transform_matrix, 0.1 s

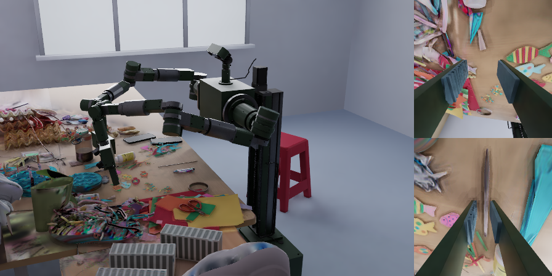R 651 -54 22, 0 0 -100, 27 -96 0, 19. L 653 222 75, -18 17 -97, -14 -98 -14, 43. Base. Head 0 49. Camera 901 1839 835, -35 -87 -34, -93 37 0
right matrix: 0.963 0.269 -0.001 0.651 0.269 -0.963 0.003 -0.054 0.000 -0.003 -1.000 0.022; gripper: 0.019
left matrix: 0.973 -0.145 -0.180 0.653 -0.114 -0.979 0.167 0.222 -0.201 -0.142 -0.969 0.075; gripper: 0.043
base: 0.000 0.000 0.000
head: 0.000 0.849

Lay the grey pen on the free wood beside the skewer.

right matrix: 0.963 0.270 -0.001 0.650 0.270 -0.963 0.003 -0.055 0.000 -0.004 -1.000 0.020
left matrix: 0.973 -0.144 -0.180 0.653 -0.114 -0.979 0.167 0.223 -0.200 -0.142 -0.969 0.075
